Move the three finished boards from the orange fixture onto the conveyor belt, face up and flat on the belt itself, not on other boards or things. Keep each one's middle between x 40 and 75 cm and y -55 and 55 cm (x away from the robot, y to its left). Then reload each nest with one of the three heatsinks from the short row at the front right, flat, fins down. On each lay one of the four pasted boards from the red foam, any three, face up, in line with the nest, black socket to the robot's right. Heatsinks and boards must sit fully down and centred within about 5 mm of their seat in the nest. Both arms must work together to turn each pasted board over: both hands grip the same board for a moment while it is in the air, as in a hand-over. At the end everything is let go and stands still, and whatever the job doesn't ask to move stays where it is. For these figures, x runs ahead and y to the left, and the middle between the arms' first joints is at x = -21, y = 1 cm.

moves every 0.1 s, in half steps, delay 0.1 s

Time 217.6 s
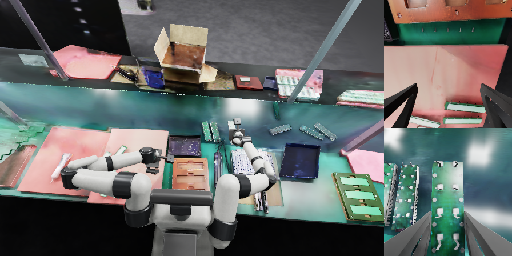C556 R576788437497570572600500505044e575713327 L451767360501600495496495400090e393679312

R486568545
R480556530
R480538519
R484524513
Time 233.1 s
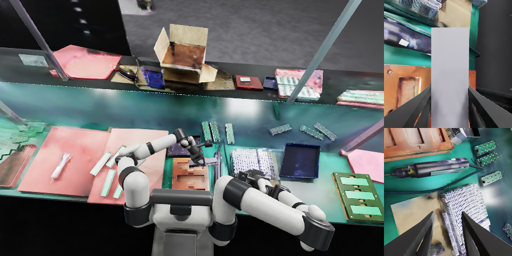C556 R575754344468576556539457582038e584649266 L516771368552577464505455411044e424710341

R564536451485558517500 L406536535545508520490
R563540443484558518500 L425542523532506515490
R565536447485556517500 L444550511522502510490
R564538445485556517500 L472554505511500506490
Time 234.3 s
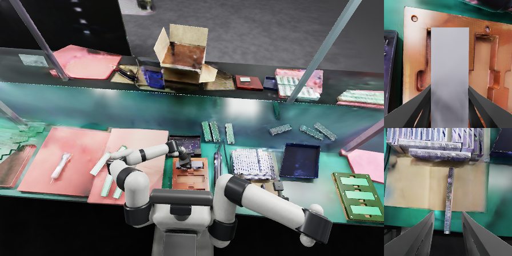C556 R612774319503585553600498497038e587654271 L501791372541590482506478403044e417710337

R504580483495506504500
R492568490
R491546493
R499528492
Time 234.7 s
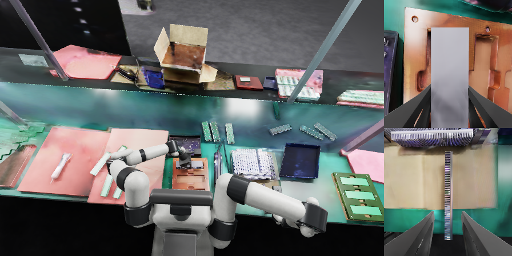C556 R611786318501586551600501496038e592662277 L501791373541590482505478403044e417710337

R504524488
R501514491
R499508492
R502504490
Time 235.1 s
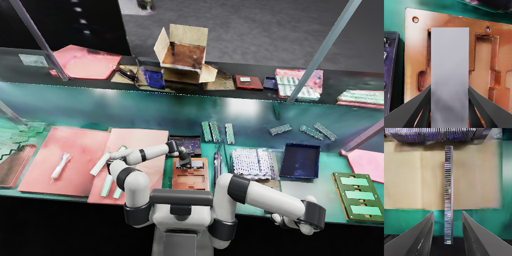C556 R611789318502586551600501495038e593664278 L501791373541590482505479402044e417710337

R503504492
R503504492
R502504490
R500502494
hold
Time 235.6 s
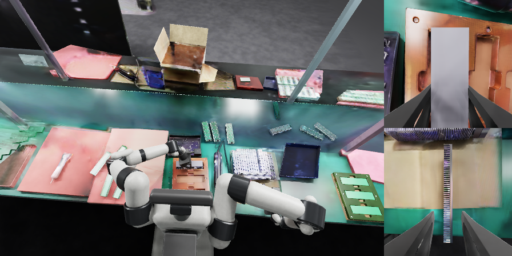C556 R612789317502586551600501495038e593664278 L501791373541590483505479402044e418710337

hold
hold
L504504505502502499490
L508508510501504497490
L512506508501504497490
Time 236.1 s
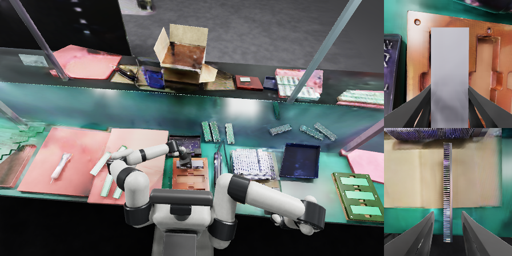C556 R612789317502586551600501495038e593664278 L502791374542589484503481402044e418710337

L505512502
L504514498
L505514496
L505512496
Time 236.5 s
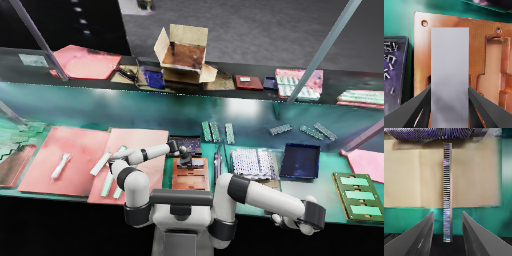C556 R612789317502586550600501495038e593664278 L503794376541590485504482402044e420712338

L504508498
L506504498
L503504501
L503504503497502499490
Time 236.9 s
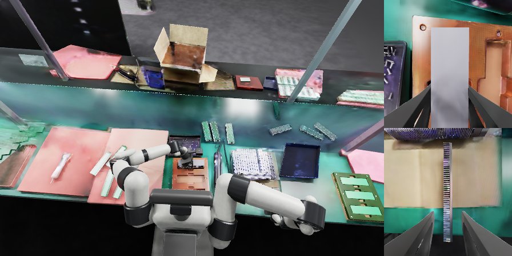C556 R612789317502586550600501495038e593664278 L504794376542589484503482402044e420712338

L500508500505500496490
L497512497512500493490
L493512494517500495490
L488514492519498499490
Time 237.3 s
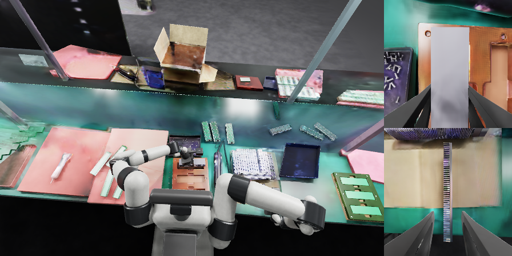C556 R612789317502586550600501495038e593664278 L505794378546589492501490400044e419713337

L488514492518498501490
L489514489516500502490
L488516488508500503490
L486518488
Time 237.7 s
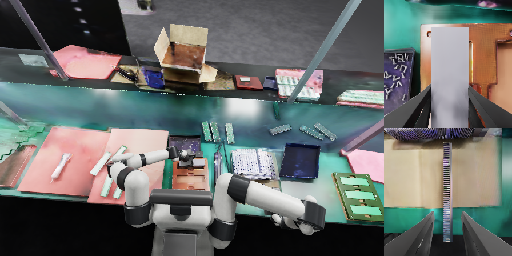C556 R612789317502586550600501495038e593664278 L505795378546589503501503400044e417714335

L488518488
L488520488
L490518487
L492516486
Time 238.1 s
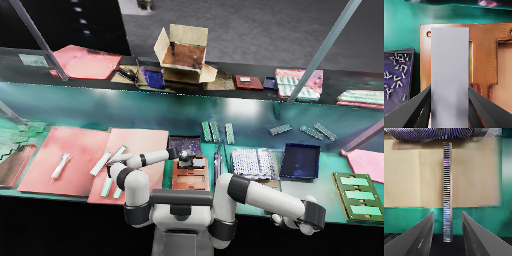C556 R612789317502586550600501495038e593664278 L505795378546589504501504400044e417714334

L492514486
L492514486
L492514486
L492514486
L493512488
L491512489
L491512489
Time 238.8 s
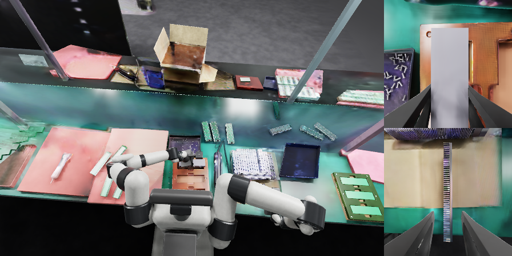C556 R612789317502586550600501495038e593664278 L505795378546589504501504400044e416714334

L492498490
L491484489
L480476484484498504490
L478468483476498504490
L476466489474496505490
L476464495474496505490
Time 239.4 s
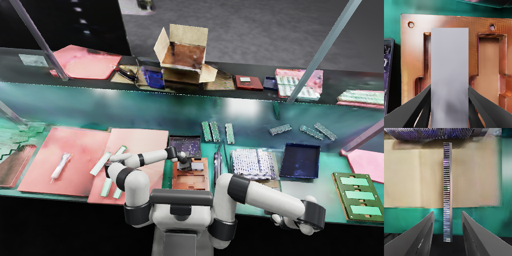C556 R612789317502586550600501495038e593664278 L501793370543589486502484401044e415712334

L486478504484498502490
L495494513492498501490
L503506512
L508506514
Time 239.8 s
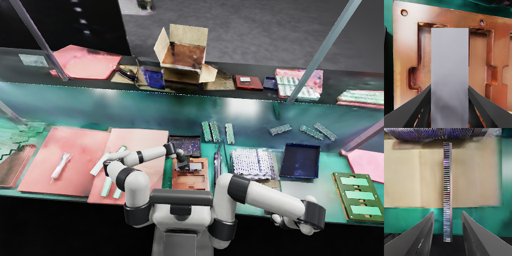C556 R612789317502586550600501495038e593664278 L498794370541589481504477403044e415710335

L513496510
L514490507
L508488510
L508488510
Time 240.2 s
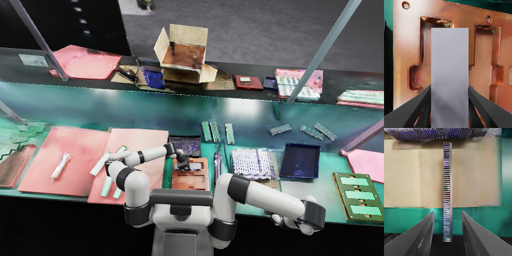C556 R612789317502586550600501495038e593664278 L498795370541589481504477403044e416711335

L508490510
L506490508
L505490507
L502494506
L502494504
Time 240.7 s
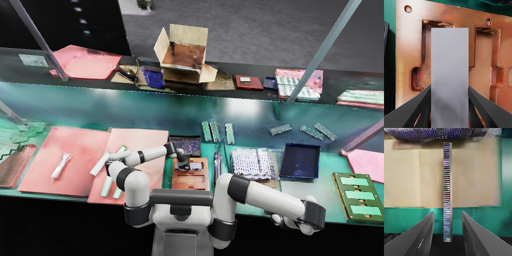C556 R612789317502586550600501495038e593664278 L499794371542589481504477403044e416711336

L502496504
L502496504
hold
hold
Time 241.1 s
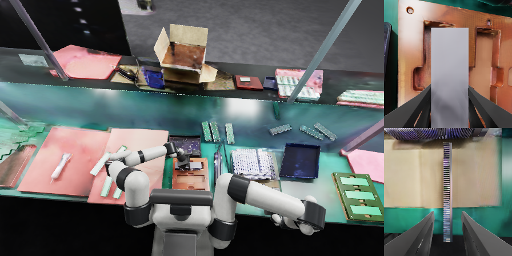C556 R612789317502586550600501495038e593664278 L499794371542589481504477403044e416711336

hold
L507496506502500499490
L513494510504502500490
L514494514
L511496515
L507498512501500502490
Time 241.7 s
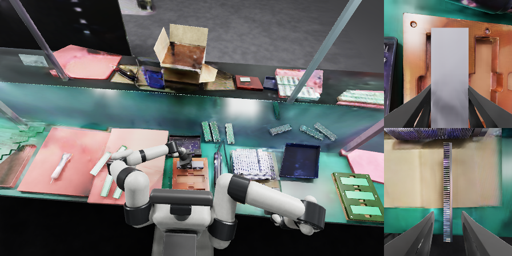C556 R612789317502586550600501495038e593664278 L504791373543588482501479402044e418711337

L499508509
L498516505
L496520502
L499518498
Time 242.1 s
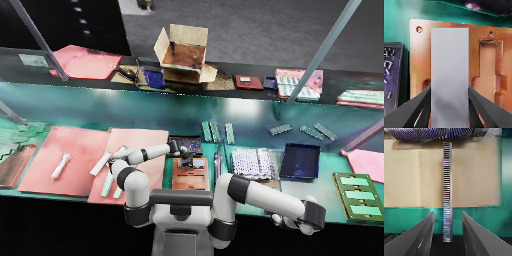C556 R612789317502586550600501495038e593664278 L503793375542589483502481402044e420711338

L500512500
L503508501
L504506505
L503504507
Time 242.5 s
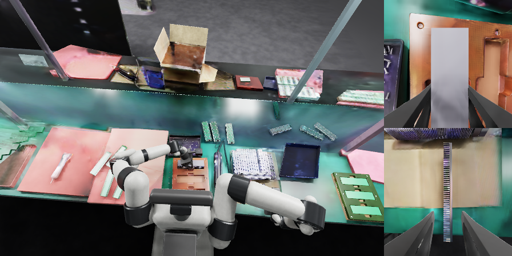C556 R612789317502586550600501495038e593664278 L503795376542589483503480402044e420712338

L502508504508500494490
L503510503516500491490
L503510501523500493490
L502510499524500496490
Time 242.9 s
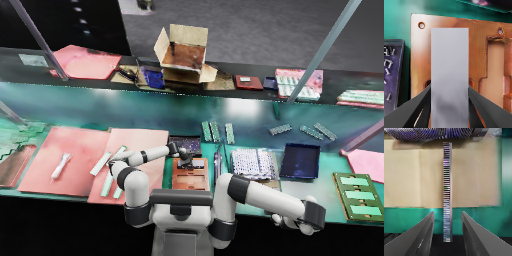C556 R612789317502586550600501495038e593664278 L503796376545589489502487401044e418713336

L502510499523500499490
L501508497522500500490
L501508497513500499490
L498510496
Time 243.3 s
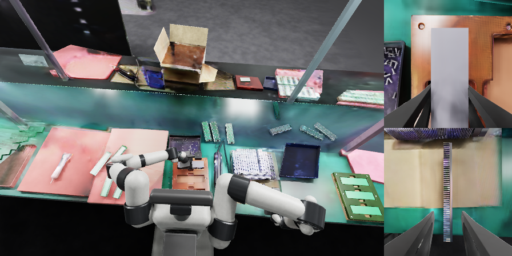C556 R612789317502586550600501495038e593664278 L504797375545589500502500400044e416715334

L498510496
L498512496
L498510496
L498508496
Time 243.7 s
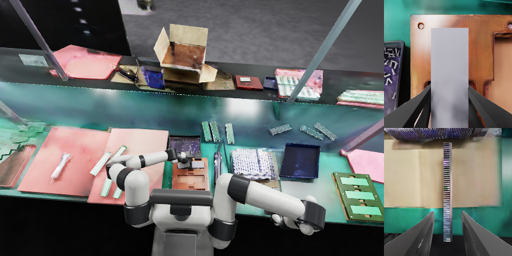C556 R612789317502586550600501495038e593664278 L504797375545589501501500400044e416715333

L498508496
L498508496
L499506498
L499506498
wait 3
L500500500500500500514
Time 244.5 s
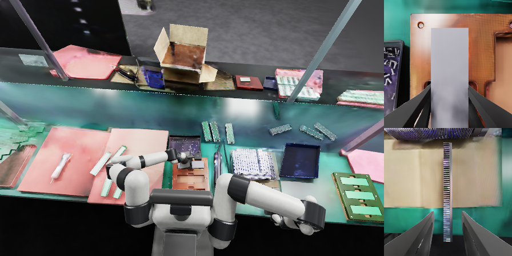C556 R612789317502586550600501495038e593664278 L504798375546589501502501400045e416715333

L500500500500500500511
L499500498500500500508
L496502500
L494502500
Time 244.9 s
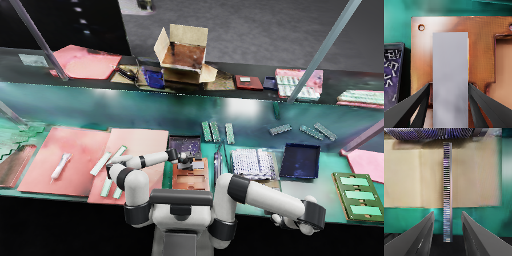C556 R612789317502586550600501495038e593664278 L504798376546589502502501400054e416715334

L495502498
L492496497497500503500
L490488498498498505500
L493488499500500504480
L495498498499500503480
L493504499499498503491
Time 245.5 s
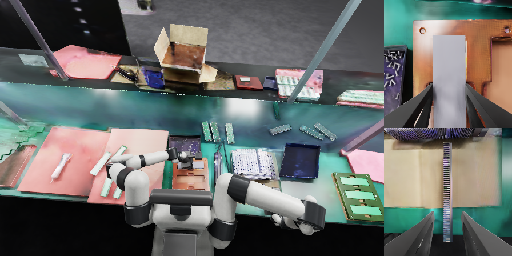C556 R612789317502586550600501495038e593664278 L504795375545589501501501400044e416714334

L495502498499498503492
L496502500499498503492
L494488500
L497472499
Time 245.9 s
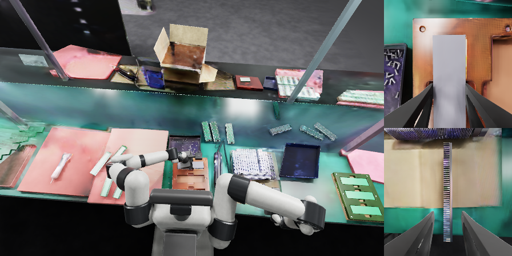C556 R612789317502586550600501495038e593664278 L503795375544590501502500400044e416713334

L497458488498500501490
L499454477494500500490
L491464443486500502490
L484476411477500503490
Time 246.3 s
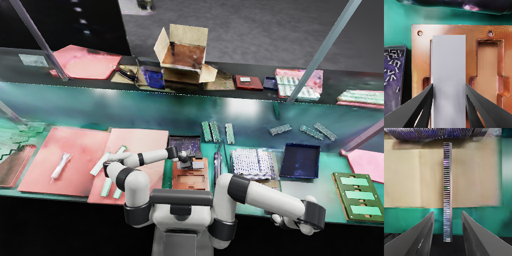C556 R612789317502586550600501495038e593664278 L503787370543590497502496400044e413710333

L485484402476500504490
L486488410476500506490
L495500446486500504490
L501512471492500501490
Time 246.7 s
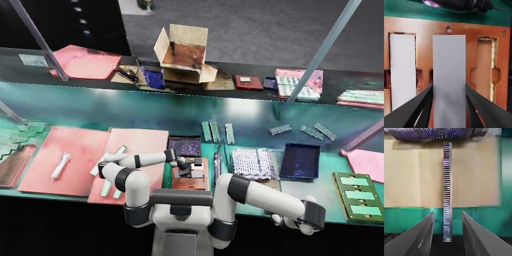C556 R612789317502586550600501495038e593664278 L501785353541590484501482402044e410709332

L505520496
L508526499
L511522500
L516516496
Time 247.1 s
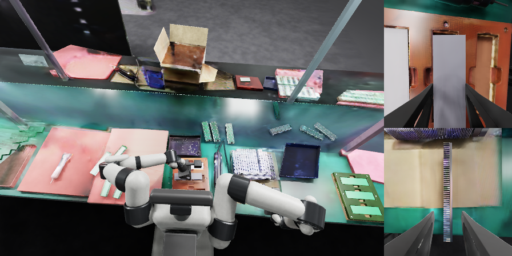C556 R612789317502586550600501495038e593664278 L501789354539590483503481402044e411710332

L512506497
L509502496
L507500497
L507500497
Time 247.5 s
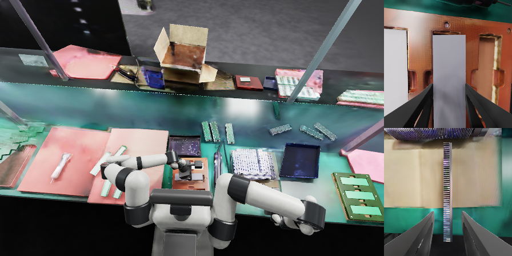C556 R612789317502586550600501495038e593664278 L502790354540590483503481402044e412711332

L508498494
L508498494
L505500496
L503500497
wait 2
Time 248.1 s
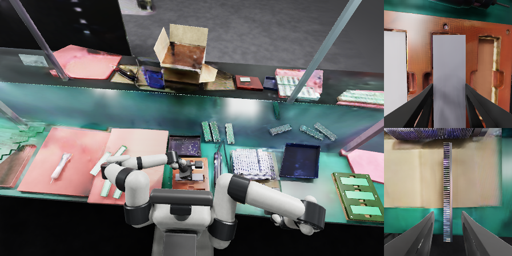C556 R612789317502586550600501495038e593665279 L502790353540590483502480402044e412712332

R502504499500500500491 L506506498
R501508497500500500491 L510512498498500501490
R501510497502500499495 L512516497
R501512497 L506518500
R502516495 L503518501
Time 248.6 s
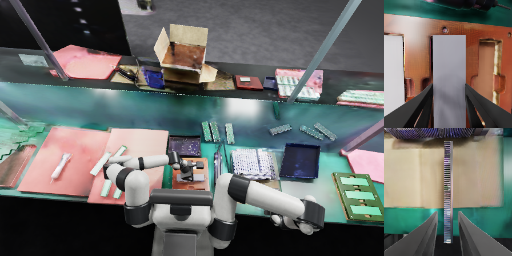C556 R611791317502586551600501495028e593666279 L504792353540590482502479402044e414714332

R501514497 L501514502
R501512497 L503510501
R502512499 L503506503
R504512498 L502502506
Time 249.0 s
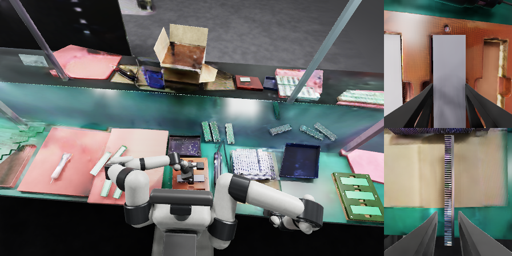C556 R611794316502586551600501495028e594669281 L505795353540590482502479402044e415715332

R503512501 L504500509
R503512503 L505500511499500498490
R503512501 L503504507507500495490
R503510501 L502506504516500491490
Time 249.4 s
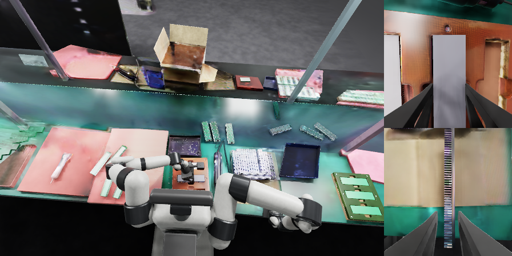C556 R611796315502586550600501495028e595671282 L505796354540590482502480402044e415716332

R505510502 L499506503521500493490
R505512502 L497506503523500499490
R503512501 L496504502522500500490
R503510503 L497502503522498500490
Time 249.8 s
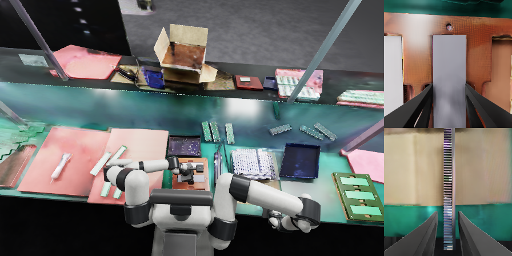C556 R611798315502587550600501495028e595673283 L505798354542590495501494400044e413717330

R504506505 L498504501513498499490
R505502507 L497508499
R505500507 L497510499
R507498506 L497512499
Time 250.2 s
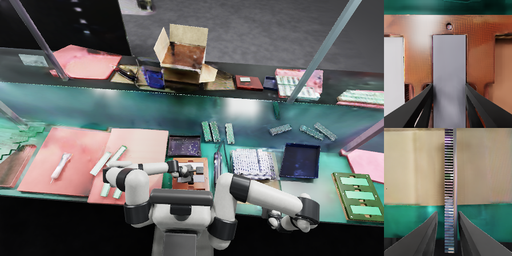C556 R611799315502587550600501495028e595674283 L505798354543590500501499400044e413717329

R506498504 L498510496
R500500500 L500500500
R500500500
hold
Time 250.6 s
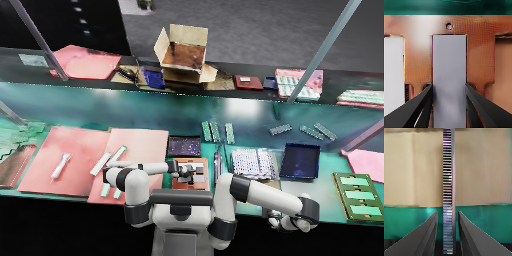C556 R611799315503586551600500494028e595674283 L505798354543590500501499400044e412717329

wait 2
L500488500
L500476500
L490464498490498502490
L488454492479498502490
L488456486473500503490
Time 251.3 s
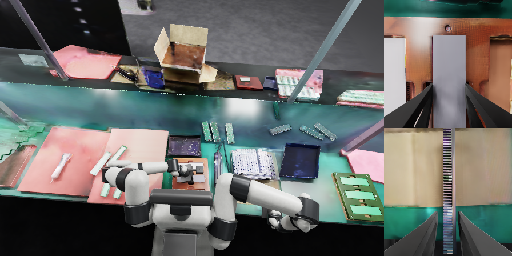C556 R611799315503586551600500494028e595674283 L505793351543590492501491400044e412715329

L480464498476498504490
L482484510486496504490
L490504513495498504490
L497516508
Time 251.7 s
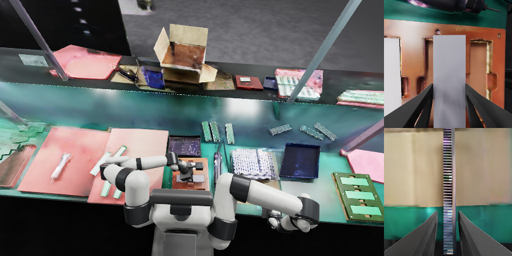C556 R611799315503586551600500494028e595674283 L503789351542589482501480402044e411712331

L499516509
L502508506
hold
hold
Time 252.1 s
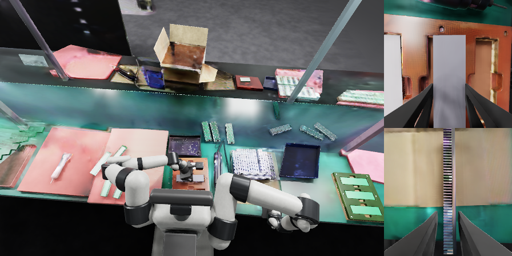C556 R611799315503586551600500494028e595674283 L503791352541589482501480402044e413713332

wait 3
L500504506500498500490
L502512510499496503490
L504514509
L506512508
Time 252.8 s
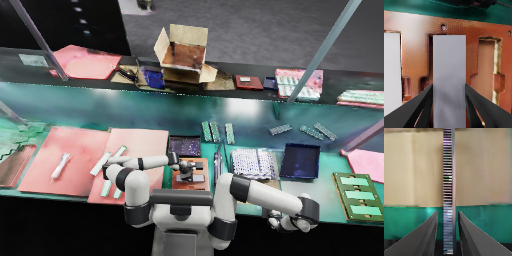C556 R611799315503586551600500494028e595674283 L504793353541590482503479402044e413714332

L503510507
L502510506
L505504507
L505500507
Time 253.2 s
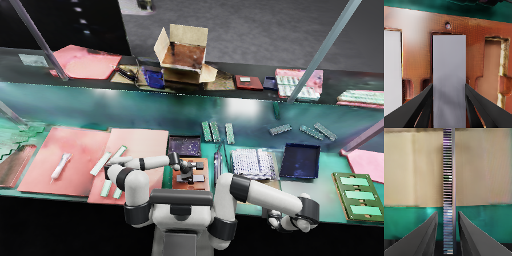C556 R611799315503586551600500494028e595674283 L504795353540590482503479402044e415715332

L506498510
L507498512501500497490
L506500510508500492490
L503504507516500491490
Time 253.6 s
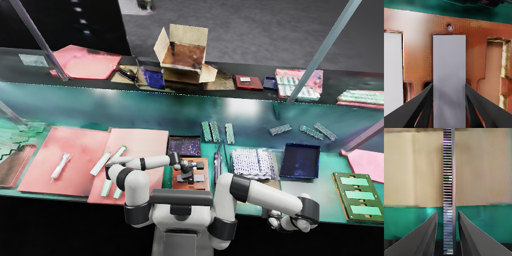C556 R611799315503586551600500494028e595674283 L505796354541589482502480402044e415716332

L497508503524500494490
L495506504525500498490
L497504503523500499490
L498504501522498500490
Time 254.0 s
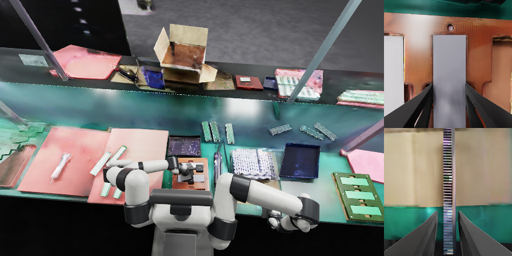C556 R611799315503586551600500494028e595674283 L505798354543590495502494400044e413717329

L498506501513498499490
L496508502
L496510502
L499508503
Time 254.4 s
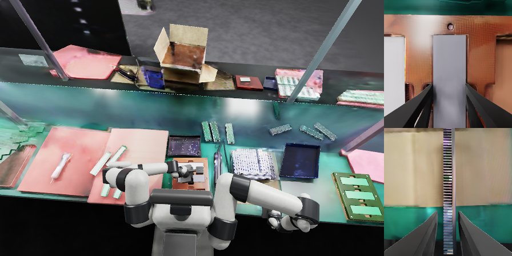C556 R611799315503586551600500494028e595674283 L505798354544590500502500400044e412718328

L497506503
L497506503
L500500500500500500490
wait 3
L501488502
L498476501
L490464498490498502490
L491452493481500501490
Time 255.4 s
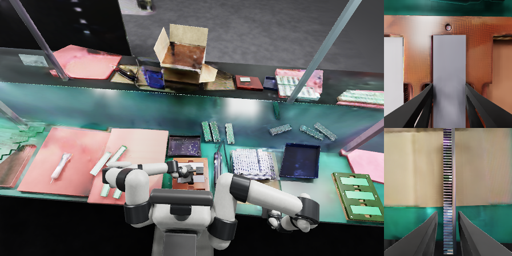C556 R611799315503586551600500494028e595674283 L505796353544590499502497400044e412716329

L488456486474500505490
L482464492476498506490
L487484505486498504490
L497502508494500502490
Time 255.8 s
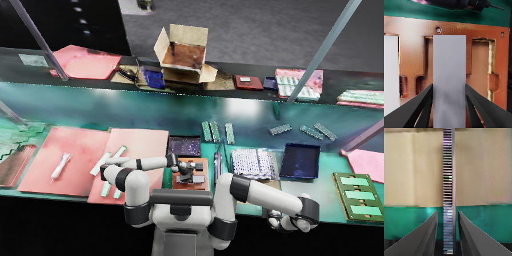C556 R611799315503586551600500494028e595674283 L503789351542589483502481402044e411713331

L500514506
L503514507
L503506503
hold
